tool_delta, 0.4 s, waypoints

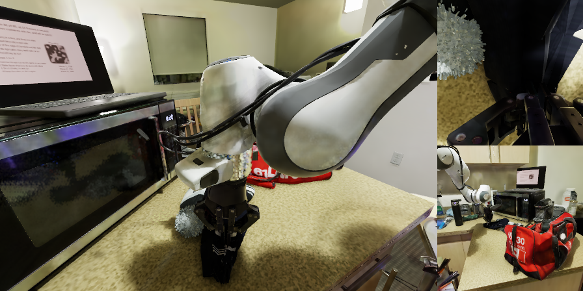R 0 328 285, -4 100 0, 99 4 -13, 9. Camera 371, -2 37 93, 100 5 0

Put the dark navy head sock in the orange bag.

R517522359495501501491
